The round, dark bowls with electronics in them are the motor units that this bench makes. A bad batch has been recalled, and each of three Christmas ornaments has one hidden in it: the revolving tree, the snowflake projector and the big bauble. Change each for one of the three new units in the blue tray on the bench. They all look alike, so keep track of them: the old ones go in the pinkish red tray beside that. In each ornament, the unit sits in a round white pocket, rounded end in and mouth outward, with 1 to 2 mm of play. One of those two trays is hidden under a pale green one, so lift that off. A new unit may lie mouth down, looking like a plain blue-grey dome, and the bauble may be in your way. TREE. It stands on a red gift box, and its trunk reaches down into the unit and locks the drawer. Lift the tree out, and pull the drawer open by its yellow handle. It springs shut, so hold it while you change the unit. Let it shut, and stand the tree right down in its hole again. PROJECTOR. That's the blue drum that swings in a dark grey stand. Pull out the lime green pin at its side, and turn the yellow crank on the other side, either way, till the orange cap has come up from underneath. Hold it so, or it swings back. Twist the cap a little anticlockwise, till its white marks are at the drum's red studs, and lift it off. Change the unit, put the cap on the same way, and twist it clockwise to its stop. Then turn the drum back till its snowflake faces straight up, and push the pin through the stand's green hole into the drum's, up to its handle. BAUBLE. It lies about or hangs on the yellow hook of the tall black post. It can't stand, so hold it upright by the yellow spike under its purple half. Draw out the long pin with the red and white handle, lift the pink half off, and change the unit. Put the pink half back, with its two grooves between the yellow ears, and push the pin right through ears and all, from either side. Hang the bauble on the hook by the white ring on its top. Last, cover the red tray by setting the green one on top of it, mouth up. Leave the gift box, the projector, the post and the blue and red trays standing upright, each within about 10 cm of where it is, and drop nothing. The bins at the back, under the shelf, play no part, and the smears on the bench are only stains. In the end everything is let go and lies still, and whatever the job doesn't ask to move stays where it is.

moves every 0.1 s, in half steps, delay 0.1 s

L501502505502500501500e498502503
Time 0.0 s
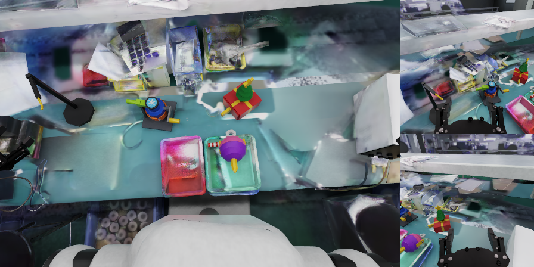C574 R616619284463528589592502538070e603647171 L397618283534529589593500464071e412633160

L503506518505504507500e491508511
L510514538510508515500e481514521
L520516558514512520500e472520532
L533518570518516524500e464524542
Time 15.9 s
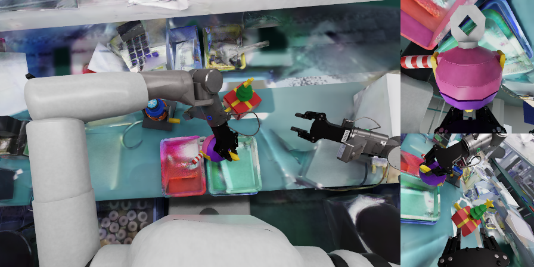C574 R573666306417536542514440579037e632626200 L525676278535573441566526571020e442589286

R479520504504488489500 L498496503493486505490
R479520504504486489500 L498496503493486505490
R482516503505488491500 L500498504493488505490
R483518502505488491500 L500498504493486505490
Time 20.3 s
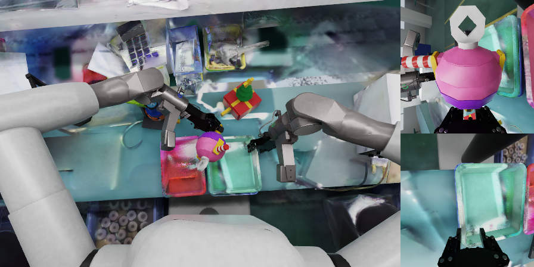C574 R547694288477596486403476499037e623596258 L515675300577553466441580491020e418593280

L488496528474474508490e481508493
L491490527472474505490
L489494526471474506490
L488496525471476506490e498498499
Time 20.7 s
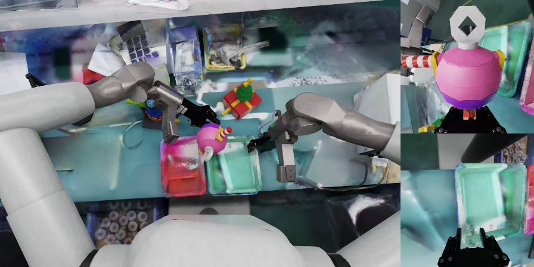C574 R547693288477596487403476499037e623596258 L513675305580552470440572464020e417592280

L488496525471478506490e494506499
L489492526470478504490
L491494527470478504490
L494496515484488504490e488514497
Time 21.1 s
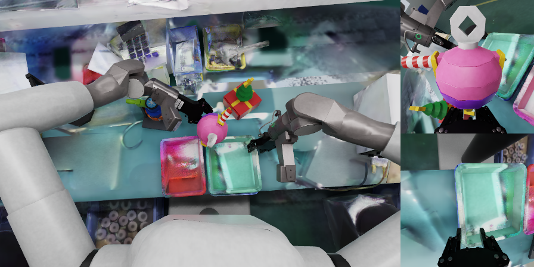C574 R547694288477596487403476499037e624596258 L511675310583549472445558440020e417592280

L494496515485488503490e478522494
L498488520476482498490
L499492518482486499490
L495496516483488502490e482526494
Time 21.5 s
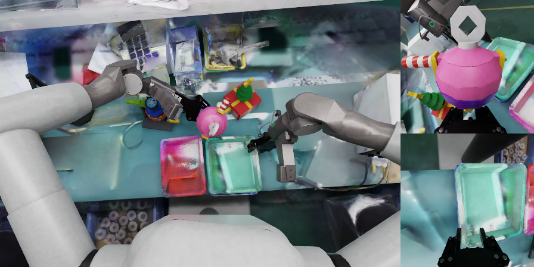C574 R547694288477596487403476499037e624596258 L509674313584547474451547427020e415595279

L496494514478488501490e475536492
L498488520479484497490
L499490518480486498490
L498494515482488499490
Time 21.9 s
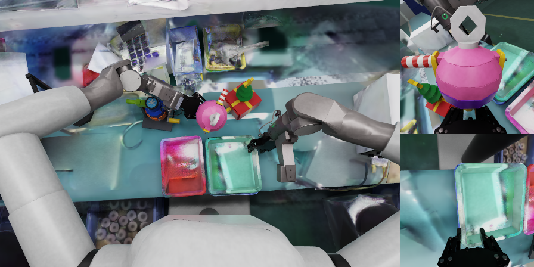C574 R547694288477596487403476499037e624596258 L508675315585545474456534417020e412600278

L497492517485490498490e482530492
L497492512485490498490e480532491
L500490512491492495490
L501490510492494498490
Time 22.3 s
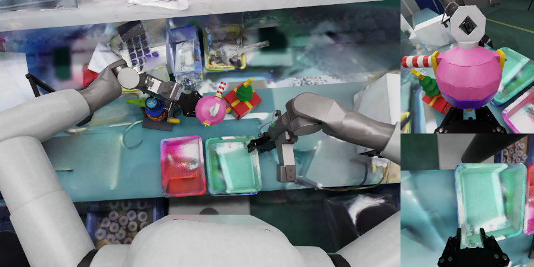C574 R547694288477596487403476499037e624596258 L506675317587543475462524411020e410604277

L501490510489494498490
L500490512489492498490
L501494510489492498490
L501492510489494498490e493514496
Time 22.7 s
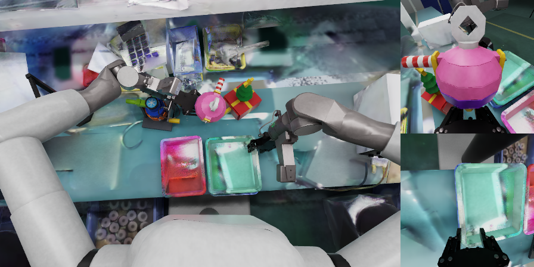C574 R547694288477596487403476499037e624596258 L506674318588541475466518408020e410605277

L498492511489494498490e493514496
L500490512490492497490
L498492511489492498490
L498492511489492498490
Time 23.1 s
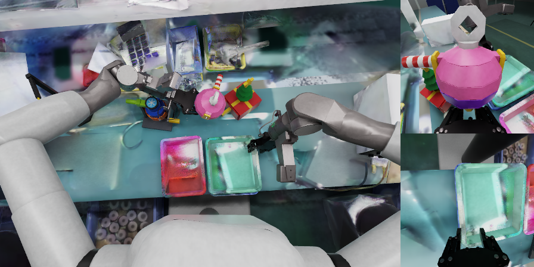C574 R547694288477596487403476499037e624596258 L506674319589539476470510405020e409607277

L498490511489492498490
L498490511488494497490
L498492511488494497490
L502494508494496499490
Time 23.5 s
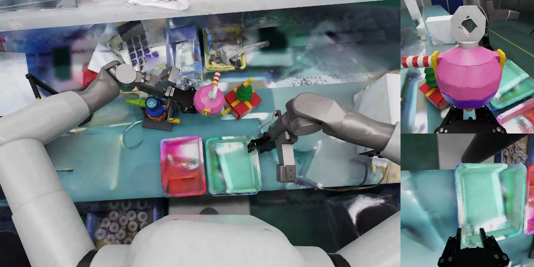C574 R547694288477596487403476499037e624596258 L505674320590537476474501403020e409607277

L505492503
L505490503
L505490503
L504490505
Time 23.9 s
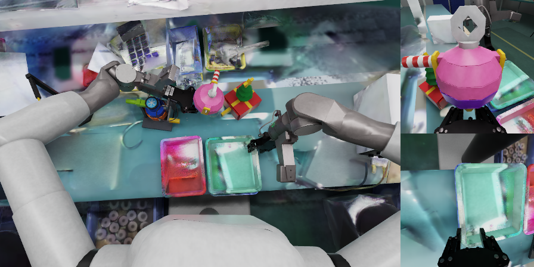C574 R547694288477596487403476499037e624596258 L505674321590537476475499403020e409608277

L502492504
L501496503
hold
hold
